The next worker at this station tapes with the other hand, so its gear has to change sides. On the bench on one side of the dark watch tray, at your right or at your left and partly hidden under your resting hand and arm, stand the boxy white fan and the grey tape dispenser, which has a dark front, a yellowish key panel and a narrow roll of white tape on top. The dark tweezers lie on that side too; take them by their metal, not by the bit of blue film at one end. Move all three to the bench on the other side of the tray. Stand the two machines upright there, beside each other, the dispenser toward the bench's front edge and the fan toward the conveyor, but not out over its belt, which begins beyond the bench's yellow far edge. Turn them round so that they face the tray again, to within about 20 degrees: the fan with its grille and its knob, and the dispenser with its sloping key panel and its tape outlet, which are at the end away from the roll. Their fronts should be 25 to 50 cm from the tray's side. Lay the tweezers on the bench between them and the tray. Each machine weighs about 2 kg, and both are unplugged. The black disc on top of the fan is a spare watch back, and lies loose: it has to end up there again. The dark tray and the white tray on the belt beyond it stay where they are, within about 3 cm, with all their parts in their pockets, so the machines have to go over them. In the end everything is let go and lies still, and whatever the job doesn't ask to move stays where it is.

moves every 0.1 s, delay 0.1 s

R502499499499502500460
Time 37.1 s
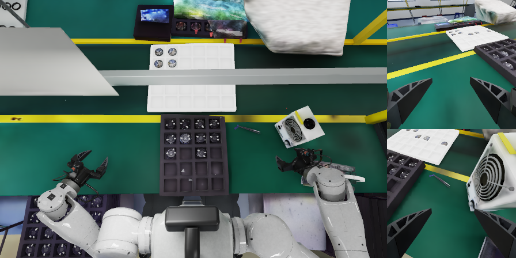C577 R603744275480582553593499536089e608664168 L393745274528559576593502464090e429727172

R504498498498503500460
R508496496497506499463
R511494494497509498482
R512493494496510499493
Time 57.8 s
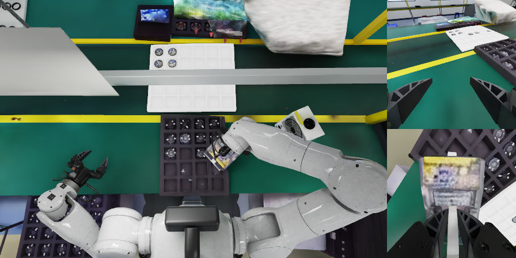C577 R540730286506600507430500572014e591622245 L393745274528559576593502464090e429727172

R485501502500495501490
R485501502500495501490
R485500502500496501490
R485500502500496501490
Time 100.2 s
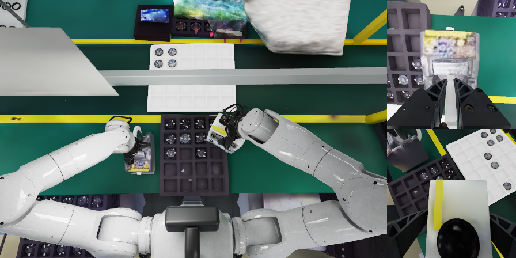C577 R530722296469593517547500588088e593618236 L435742280500600500400500495014e390630233

R486500497500497501490 L491500497500497500490
R486500497500497500490 L490500497500496500490
R485501497500497501490 L489500496499496500490
R485500498500497501490 L489500496500496499490
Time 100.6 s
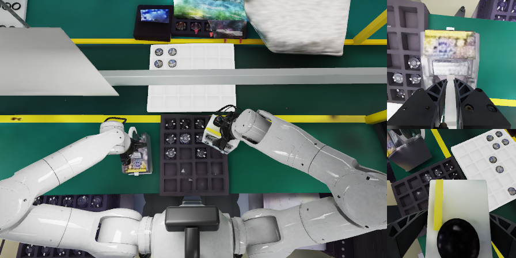C577 R524722295468593515543500590088e590617238 L431741279499600500400499490014e388631229

R485500497500497501490e489496507 L490500497500496499490e491508487
R485500497500497501490e489495506 L489499497500496500490
R486500498500497500490 L490499497500496500490
R486500498499497500490 L490500497500496499490
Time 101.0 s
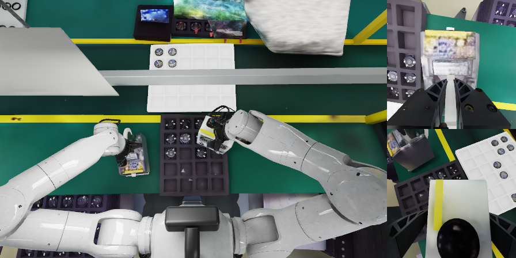C577 R518722293467593514539500592088e586616241 L427741277500600500401500485014e385633225

R486500498500497500490 L490500497500496499490
R486500499500497501490 L489500498500496500490
R486500498 L488499498500496500490
R485499498500498501490 L489499498500496500490
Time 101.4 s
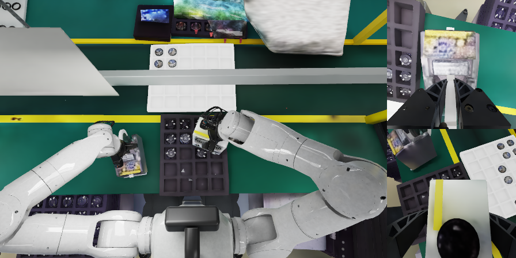C577 R512722292466593512534501594088e581615244 L422742276500600499402500479014e383635220

R486499499500497500490 L489499498500496500490
R486499500500497501490 L489499498501496500490
R486499499500497501490 L489499498500496500490
R486499499 L490499498500497500490
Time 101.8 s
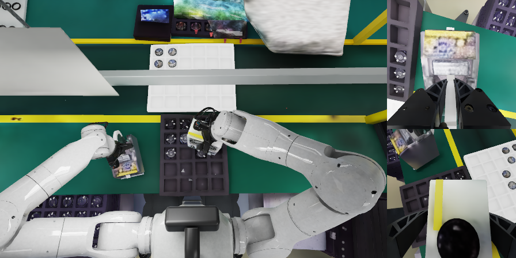C577 R507722291466593511530500595088e578614246 L418741275500600499403500474014e383635217

R486499499500497501490 L490500497500496499490e498502490
R486499500500497501490 L489500497500496500490e498501489
R486499500500497501490 L489499498501496500490
R485499499 L489499498501496500490
